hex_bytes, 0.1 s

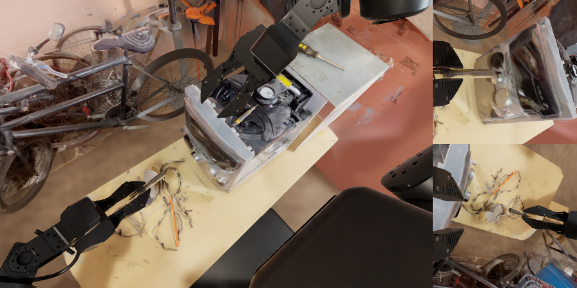R -4 387 272, -55 82 -17, -75 -39 54, 42. L -188 534 117, 41 66 64, 61 32 -72, 15. Camera 816, 0 91 42, 100 0 0

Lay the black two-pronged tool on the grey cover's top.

81E80880F8058187E69BD9077D08688908317C2FFF
